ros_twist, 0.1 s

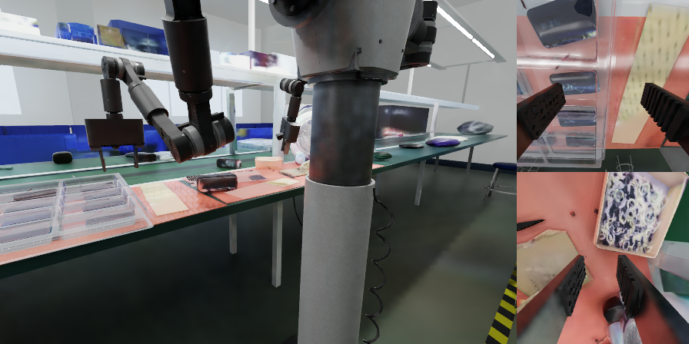R 453 -249 94, 27 -3 -96, 86 -45 26, 31. L 473 439 97, 0 0 -100, 0 -100 0, 80. Camera -361 573 237, 76 -61 -21, -63 -78 0

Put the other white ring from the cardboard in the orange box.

right_twist: {linear: {x: -0.007, y: -0.007, z: -0.011}, angular: {x: 0.05, y: 0.08, z: -0.25}}
right_gripper: {position: 0.032}
left_twist: {linear: {x: 0.000, y: 0.000, z: 0.000}, angular: {x: 0.00, y: 0.00, z: 0.00}}
left_gripper: {position: 0.080}
